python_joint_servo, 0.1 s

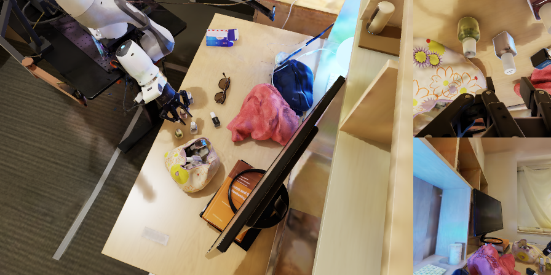R joints -62 42 44 -137 2 200 -40, 600 -137 98, 62 13 -78, -9 99 9, 36. Camera 1074 -530 1138, -31 33 -89, 74 67 -1
arm.servo_j([-1.090, 0.733, 0.765, -2.395, 0.032, 3.495, -0.693])
arm.gripper.move(0.036)

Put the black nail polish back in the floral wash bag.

arm.servo_j([-0.601, 0.461, 0.433, -2.343, 0.360, 3.251, -0.500])
arm.gripper.move(0.042)
